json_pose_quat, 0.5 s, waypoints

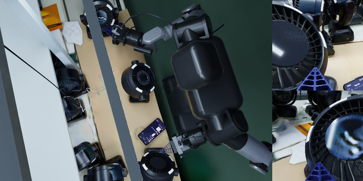R 349 -472 174, 77 -60 -20, -59 -80 14, 0. L 237 255 168, 98 10 -16, 8 -99 -13, 0. Camera 346 165 1586, -5 -18 -98, -96 27 0
{"right": {"position": [0.349, -0.472, 0.174], "rotation": [0.247, 0.748, -0.200, 0.583], "gripper": 0.000}, "left": {"position": [0.237, 0.255, 0.168], "rotation": [0.078, -0.762, 0.011, -0.643], "gripper": 0.000}}

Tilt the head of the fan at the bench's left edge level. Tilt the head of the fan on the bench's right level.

{"right": {"position": [0.346, -0.499, 0.122], "rotation": [0.281, 0.732, -0.165, 0.599]}, "left": {"position": [0.248, 0.278, 0.121], "rotation": [0.098, -0.760, -0.017, -0.643]}}
